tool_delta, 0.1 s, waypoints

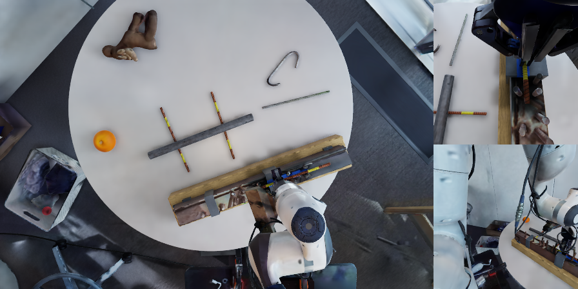R 176 953 -245, 0 100 0, 34 0 -94, 8. Camera 1100, -1 99 -13, 100 1 0

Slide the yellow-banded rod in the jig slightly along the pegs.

R505498498500500499492
